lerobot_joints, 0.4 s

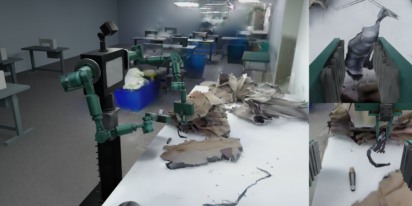R joints -74 75 74 -88 80 62 -66, 416 -15 272, 8 94 -34, 100 -9 0, 62. L joints -10 78 51 -76 -114 45 36, 502 209 152, 7 0 -100, -98 21 -6, 23. Camera 949 -1676 1015, -32 88 -34, 94 34 0
{"right_j1.pos": -73.7, "right_j2.pos": 75.0, "right_j3.pos": 74.3, "right_j4.pos": -88.5, "right_j5.pos": 80.2, "right_j6.pos": 61.6, "right_j7.pos": -65.9, "right_grip.pos": 78, "left_j1.pos": -10.2, "left_j2.pos": 78.3, "left_j3.pos": 51.1, "left_j4.pos": -75.8, "left_j5.pos": -114.4, "left_j6.pos": 44.7, "left_j7.pos": 36.0, "left_grip.pos": 29}

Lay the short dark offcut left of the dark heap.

{"right_j1.pos": -74.1, "right_j2.pos": 75.0, "right_j3.pos": 74.3, "right_j4.pos": -88.6, "right_j5.pos": 80.1, "right_j6.pos": 61.4, "right_j7.pos": -65.8, "right_grip.pos": 76, "left_j1.pos": -12.5, "left_j2.pos": 78.7, "left_j3.pos": 50.0, "left_j4.pos": -77.0, "left_j5.pos": -116.0, "left_j6.pos": 46.8, "left_j7.pos": 34.8, "left_grip.pos": 0}
